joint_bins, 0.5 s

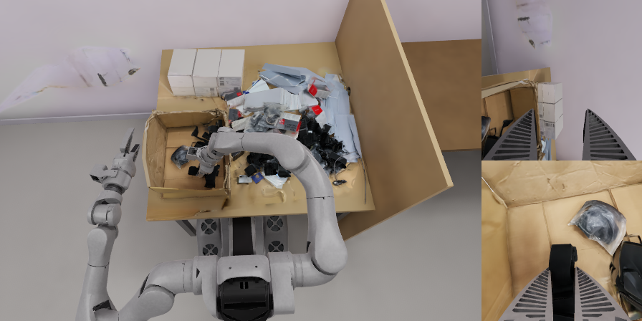R joints 18 0 -119 -76 97 -43 13, 485 189 69, 7 37 -93, 98 -20 0, 36. L joints 128 44 -54 -144 -155 -8 42, 514 402 354, 95 -7 -29, 29 -5 96, 78. Camera -46 -7 1330, 42 0 -91, -5 -100 -2

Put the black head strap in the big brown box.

119 131 124 133 124 133 127 57 128 128 128 128 128 128 128 170
